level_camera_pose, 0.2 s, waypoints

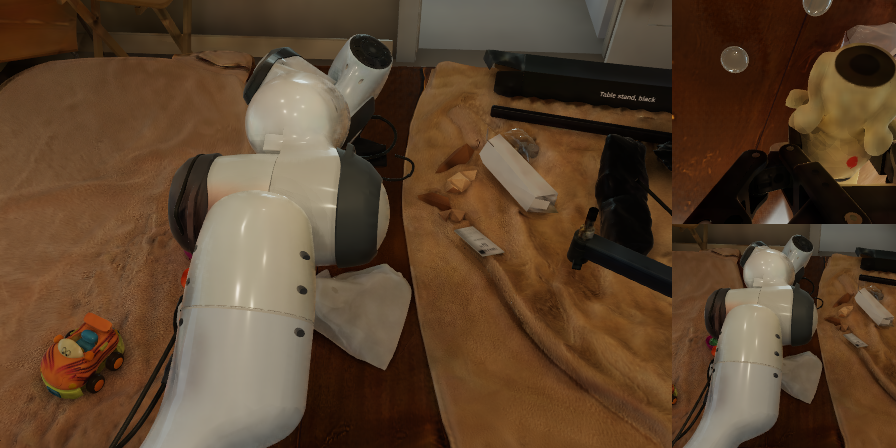R -60 836 1033, -30 88 37, -94 -21 -26, 51. Camera 892, -1 70 71, 100 2 0
R485709508470588537406479474051

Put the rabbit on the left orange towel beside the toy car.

R480700510471588538405479477011
